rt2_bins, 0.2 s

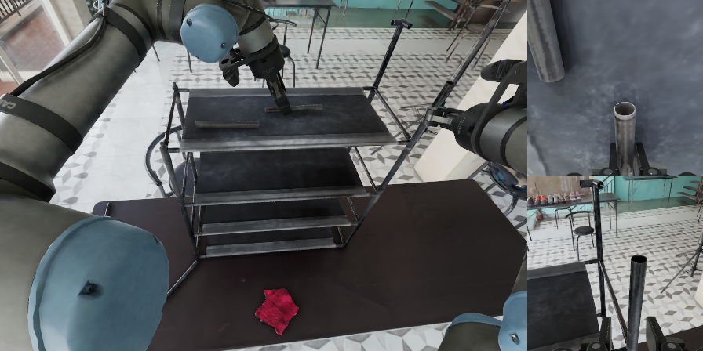R 449 -420 663, 87 -26 -43, -28 -96 1, 32. L 621 -154 566, 0 -44 -90, 100 0 0, 14. Camera 74 -4 945, 65 -13 -75, -13 -99 6

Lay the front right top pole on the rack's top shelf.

0 128 127 129 128 128 128 161 128 128 128 128 128 128 254
